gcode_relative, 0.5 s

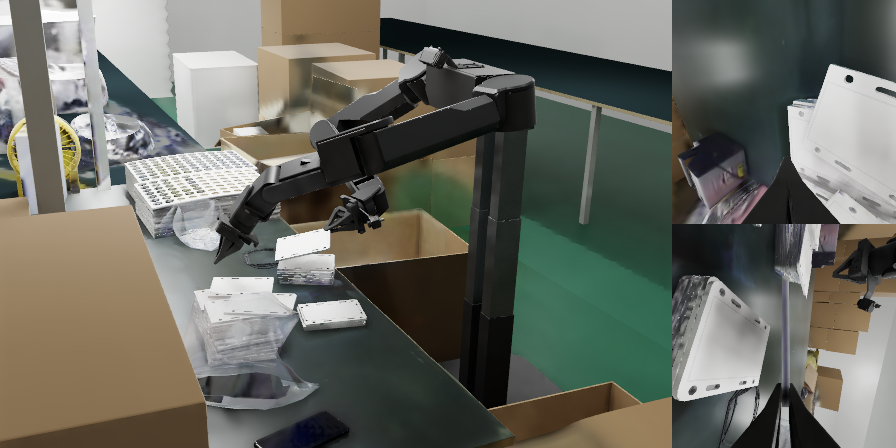R 349 -69 118, 92 26 -30, 29 7 95, 5. L 682 104 149, 59 -7 -80, -80 10 -60, 0. Camera 1004 1740 836, -33 -88 -34, -94 35 0

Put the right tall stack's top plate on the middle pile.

T1 G91 G1 X-1.3 Y1.9 Z-3.0 A0.0 B-0.2 C0.0 S1.6
